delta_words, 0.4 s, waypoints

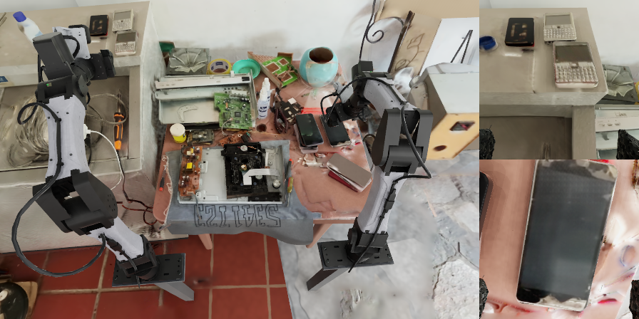R 346 804 656, -5 97 25, 96 -2 28, 93. L -409 514 656, -6 36 93, 100 -1 7, 80. Camera 895, -2 85 53, 100 2 0

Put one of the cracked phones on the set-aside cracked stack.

R right 1 up 15 near 149 tipnear 1 ccw 34 tipleft 1 open 1 L right 0 tipaway 0 open 1
